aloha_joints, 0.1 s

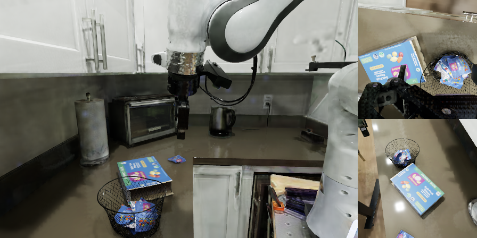R joints 1 -26 8 -157 -18 137 -4, 404 12 289, 14 -26 -96, -41 86 -29, 88. Camera 204 519 447, 36 -90 -23, -93 -37 0
[0.009, -0.455, 0.141, -2.735, -0.310, 2.394, -0.077, 1.00]

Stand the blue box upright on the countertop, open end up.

[-0.165, -0.310, 0.386, -2.750, -0.755, 2.465, 0.328, 0.87]
